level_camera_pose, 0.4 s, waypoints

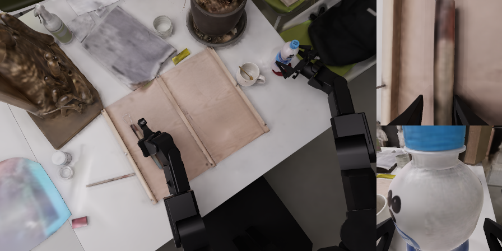R 393 951 469, -74 12 66, 66 0 75, 96. L -183 1041 115, -52 85 7, 74 41 54, 33. Camera 1065, 0 98 18, 100 0 0
R598738367426512566566500575096 L454760279448585507574541554033

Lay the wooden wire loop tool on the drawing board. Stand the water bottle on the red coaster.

R603736363426513565566500575100 L454754278449586507575541552039
